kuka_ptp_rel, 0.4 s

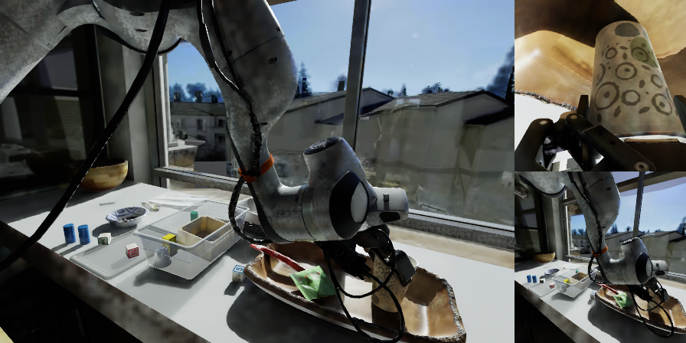R joints -37 41 -8 -108 -35 187 38, 571 -482 100, 41 -40 -82, 70 71 0, 81. Camera -13 -469 435, 84 49 -22, 50 -86 2

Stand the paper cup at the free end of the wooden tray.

PTP_REL {A1 0.00, A2 -0.04, A3 -0.01, A4 -0.05, A5 -0.28, A6 -0.03, A7 0.28}
GRIP(80.3)
